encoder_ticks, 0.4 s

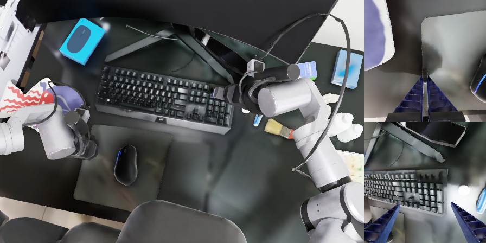R joints -63 -35 47 -66 -76 64 -59, 495 -60 101, 22 43 -88, 8 -90 -42, 102. L joints -40 81 -71 -114 65 56 34, 237 325 18, 0 -1 -100, 7 -100 1, 9. Camera 142 -13 1121, 24 6 -97, 26 -97 0
1331,1647,2586,1295,1181,2777,1375,102,1590,2965,1245,753,2790,2688,2438,9

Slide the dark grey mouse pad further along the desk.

1331,1647,2586,1295,1181,2777,1375,103,1597,2975,1243,768,2800,2674,2462,0
